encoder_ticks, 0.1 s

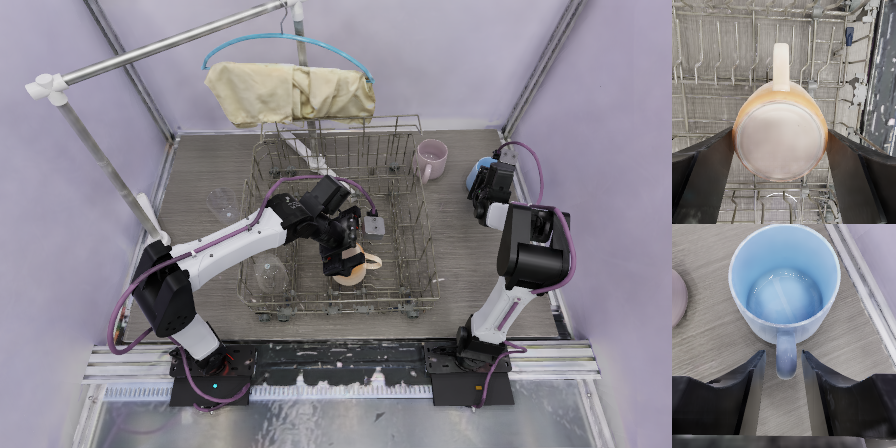R joints -13 104 51 21 8 5, 453 -430 66, 79 -32 -53, -38 -93 0, 37. L joints -51 94 77 -42 24 31, 211 -24 160, -1 -62 -79, -100 -3 3, 85. Camera -161 -8 953, 50 1 -87, -1 -100 -2
1895,3234,2632,2286,2137,2102,37,1473,3117,2928,1566,2320,2404,85

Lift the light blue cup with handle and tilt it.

1887,3250,2645,2292,2121,2089,38,1472,3103,2870,1634,2333,2407,44
